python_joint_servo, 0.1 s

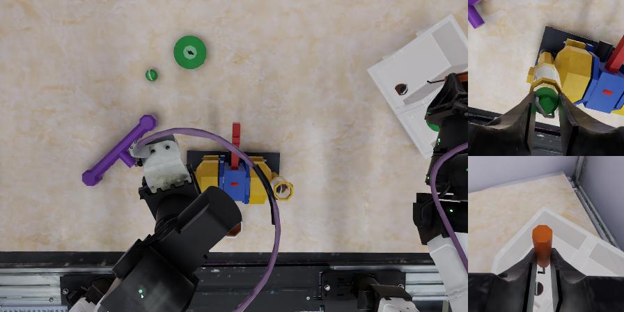R joints -5 89 46 32 13 2, 464 -388 181, 93 -31 -19, -32 -95 1, 16. L joints -44 96 94 -73 -22 -57, 272 96 190, 42 11 -90, 27 -96 1, 25. Camera 401 23 783, -11 -3 -99, 0 -100 3
right.servo_j([-0.095, 1.546, 0.809, 0.562, 0.224, 0.027])
right.gripper.move(0.016)
left.servo_j([-0.770, 1.684, 1.637, -1.272, -0.386, -1.000])
left.gripper.move(0.025)

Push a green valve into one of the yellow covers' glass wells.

right.servo_j([-0.094, 1.541, 0.807, 0.551, 0.211, 0.025])
right.gripper.move(0.000)
left.gripper.move(0.000)
